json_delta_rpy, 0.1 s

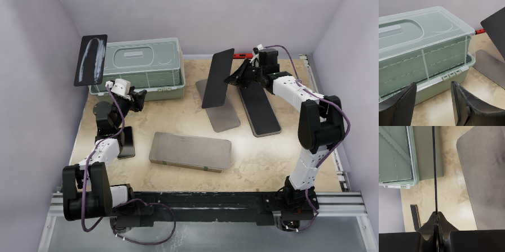R 466 -103 176, 59 64 -50, -5 -59 -81, 2. L 384 251 232, 91 -41 3, -41 -91 1, 47. Camera -177 51 966, 48 1 -88, -3 -100 -3

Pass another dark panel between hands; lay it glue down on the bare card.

{"right": {"position": {"x": 3.8, "y": -0.8, "z": -5.5}, "rotation": {"roll": 1.0, "pitch": 1.2, "yaw": 5.7}, "grip": 0.00}, "left": {"position": {"x": 1.4, "y": 26.6, "z": 0.3}, "rotation": {"roll": 10.5, "pitch": -4.4, "yaw": 1.8}}}
